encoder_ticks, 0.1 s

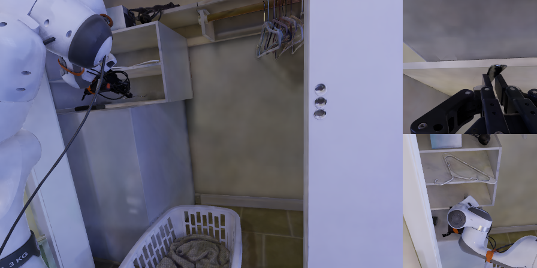R joints 122 -43 -66 -122 -88 124 71, 537 374 863, 73 25 -63, -33 95 -1, 12. Camera 63 -589 835, 69 69 -20, 69 -72 -10
3436,1557,1294,661,1049,3463,2854,12

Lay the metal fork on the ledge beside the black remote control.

3373,1436,1332,577,1051,3535,2702,0
